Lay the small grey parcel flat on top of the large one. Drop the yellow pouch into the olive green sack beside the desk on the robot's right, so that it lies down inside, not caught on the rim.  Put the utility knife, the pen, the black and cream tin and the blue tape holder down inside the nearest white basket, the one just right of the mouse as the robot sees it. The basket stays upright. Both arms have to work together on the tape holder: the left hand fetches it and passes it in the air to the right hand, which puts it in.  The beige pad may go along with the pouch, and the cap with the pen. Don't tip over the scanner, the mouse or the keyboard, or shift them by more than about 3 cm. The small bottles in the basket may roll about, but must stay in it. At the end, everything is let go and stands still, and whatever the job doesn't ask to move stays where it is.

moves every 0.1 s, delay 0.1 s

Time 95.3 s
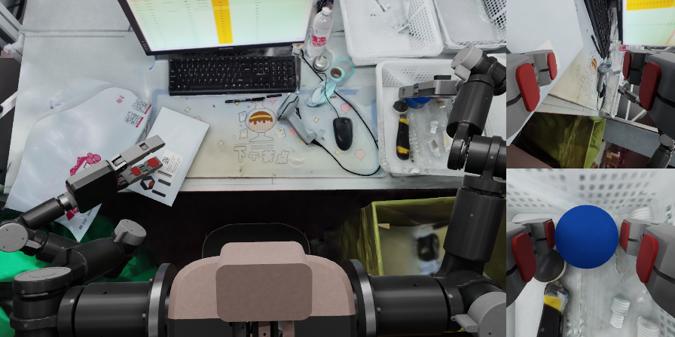C576 R641773387502591541600500495094e605665299 L429752326569539560529408526095e409735246

hold
hold
hold
hold
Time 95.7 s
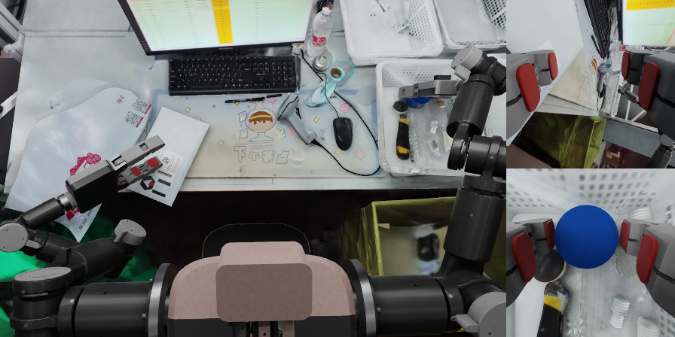C576 R641773387502591541600500495094e605665299 L429752326569539560529408526102e409735246

hold
hold
hold
hold
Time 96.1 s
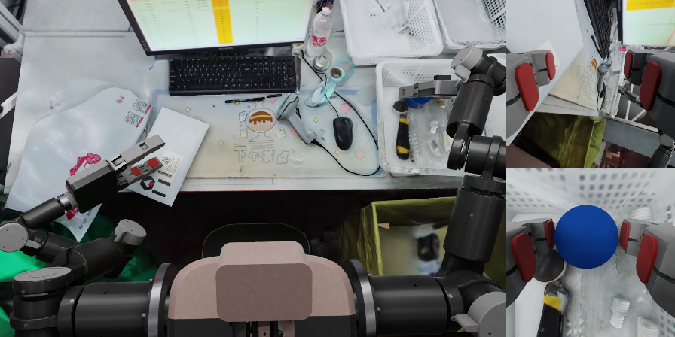C576 R641773387502591541600500495094e605665299 L429752326569539560529408526097e409735246

hold
hold
hold
hold
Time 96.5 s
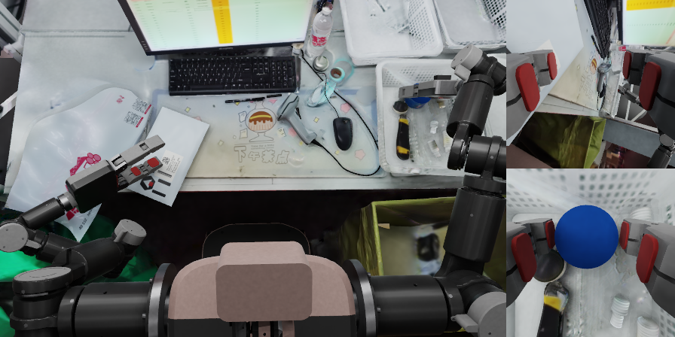C576 R641773387502591541600500495094e605665299 L429752326569539560529408526095e409735246

hold
hold
hold
hold
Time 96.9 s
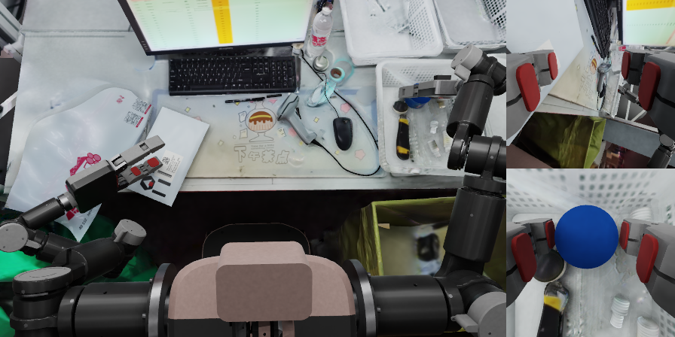C576 R641773387502591541600500495094e605662299 L429752326569539560529408526100e409735246

R500479497
R499459495
R499449492503497500500
R500445490505495500500
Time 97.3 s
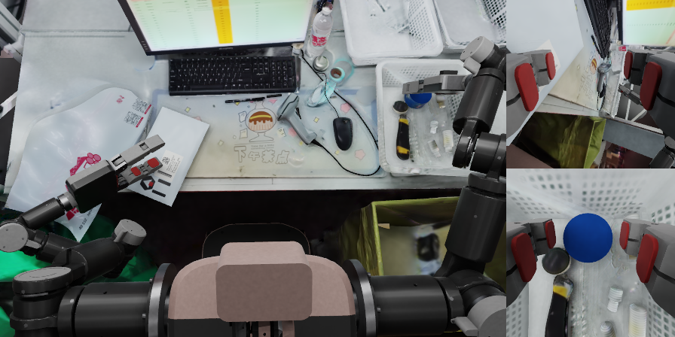C576 R641760384500591542600500498095e604654297 L429752326569539560529408526098e409735246

R499453487504497501500
R499457489504497500500
R500474495503498500500
R500494499e504492495
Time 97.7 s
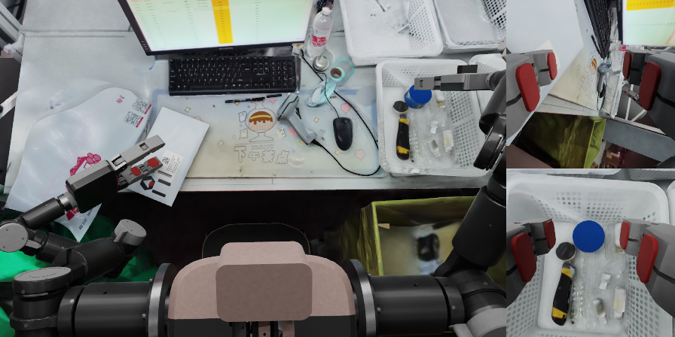C576 R641742381498588548600500503095e603639292 L429752326569539560529408526095e409735246

hold
hold
hold
hold
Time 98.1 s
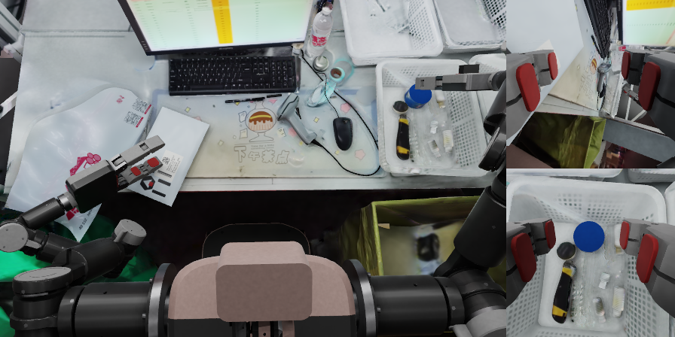C576 R640743381498588547600501503095e603637291 L429752326569539560529408526102e409735246

hold
hold
hold
hold
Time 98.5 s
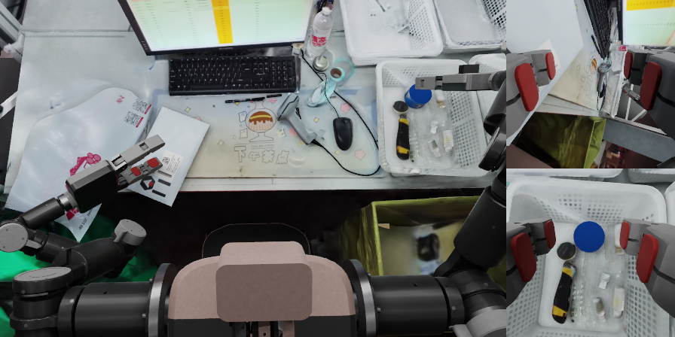C576 R640743380498588547600501503095e603637291 L429752326569539560529408526097e409735246

hold
hold
hold
hold
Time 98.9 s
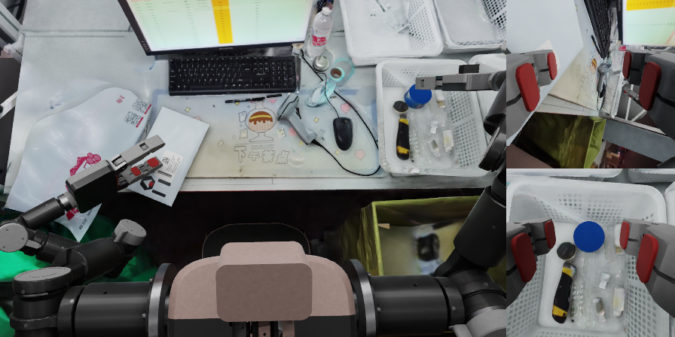C576 R640743380498588547600501503095e603637291 L429752326569539560529408526095e409735247

hold
hold
hold
hold
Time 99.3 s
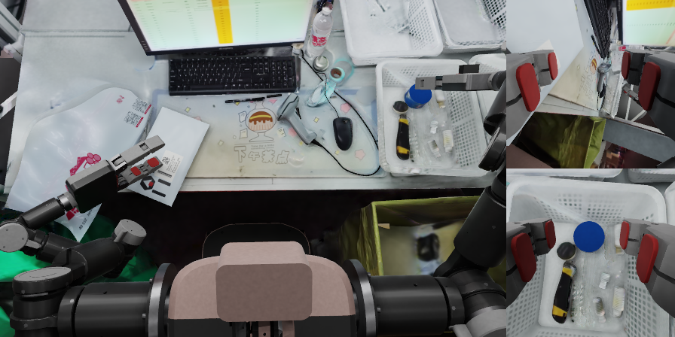C576 R640743380498588547600501503095e603637291 L429752326569539560529408526102e409735247

hold
hold
hold
hold
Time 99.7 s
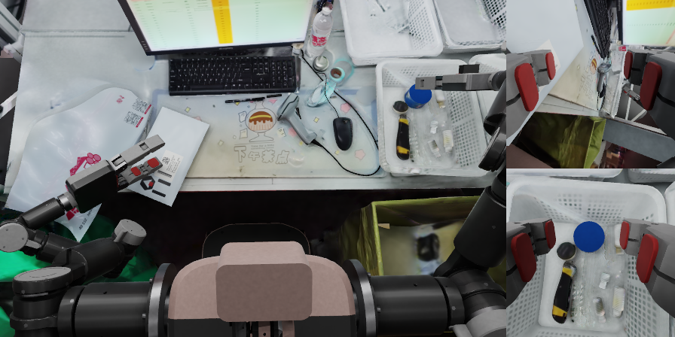C576 R640743381498588547600501503095e603637291 L429752326569539560529408526098e409735247

hold
hold
hold
hold
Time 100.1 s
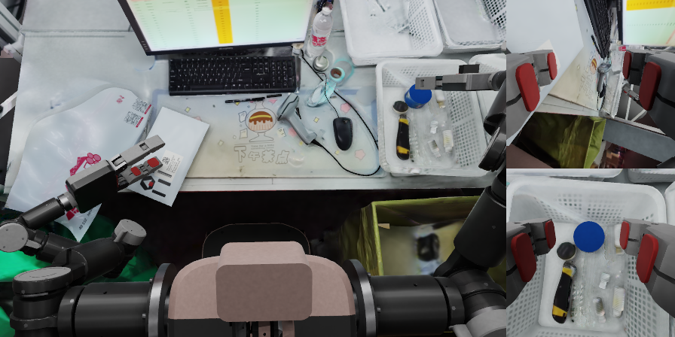C576 R640743381498588547600501503095e603637291 L429752326569539560529408526095e409735247

hold
hold
hold
hold
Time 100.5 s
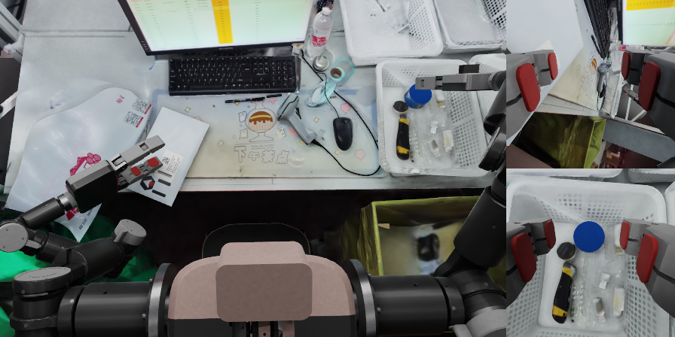C576 R640743381498588547600501503095e603637291 L429752326569539560529408526100e409735247

hold
hold
hold
hold
